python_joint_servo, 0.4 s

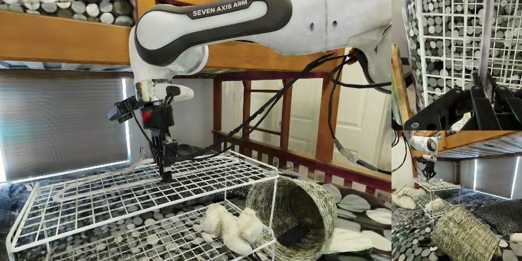R joints 6 27 33 -75 -7 87 129, 526 341 381, -25 0 -97, 97 -3 -25, 11. Camera 82 521 593, 84 -50 -21, -51 -86 -1
arm.servo_j([0.101, 0.469, 0.577, -1.311, -0.118, 1.516, 2.247])
arm.gripper.move(0.011)

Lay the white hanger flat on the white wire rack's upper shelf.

arm.servo_j([0.102, 0.473, 0.577, -1.301, -0.117, 1.510, 2.248])
arm.gripper.move(0.000)
